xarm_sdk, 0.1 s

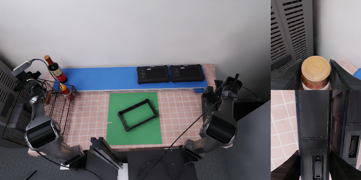R 238 -449 159, 9 -2 -100, -20 -98 0, 35. L 377 562 289, 60 70 -40, 75 -66 -3, 34. Camera -140 -20 965, 51 -1 -86, -5 -100 -2
right.set_servo_cartesian([237.8, -448.7, 159.2, 179.8, -5.1, -11.8])
right.set_gripper_position(297)
left.set_servo_cartesian([377.3, 562.3, 289.2, -176.0, -66.7, 44.9])
left.set_gripper_position(291)

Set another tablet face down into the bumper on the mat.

right.set_servo_cartesian([237.8, -448.7, 159.1, 179.9, -5.1, -11.8])
right.set_gripper_position(0)
left.set_servo_cartesian([368.1, 569.9, 282.1, -172.4, -66.7, 44.5])
left.set_gripper_position(0)
